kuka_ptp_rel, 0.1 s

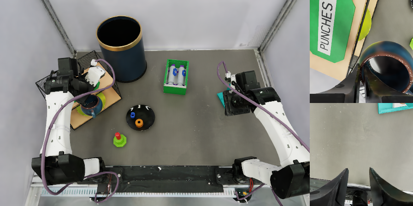R joints 10 67 63 -61 1 1, 237 -265 177, 42 7 -91, 17 -99 0, 37. L joints 6 73 80 -68 6 43, 276 348 238, 48 -4 -87, -54 -80 -27, 7. Camera -157 31 965, 48 3 -87, 1 -100 -3

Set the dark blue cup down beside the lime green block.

L: PTP_REL {A1 -1.18, A2 -1.02, A3 -3.42, A4 2.34, A5 0.02, A6 -0.57}
L: GRIP(0.0)
